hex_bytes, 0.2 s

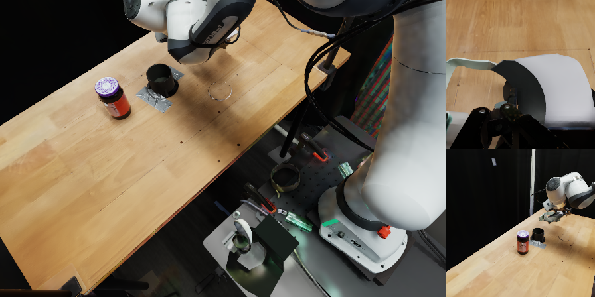R -11 623 700, 51 70 50, 70 1 -72, 75. Camera 770, 0 89 45, 100 0 0

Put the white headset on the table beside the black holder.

75679091786B82C7AC96D
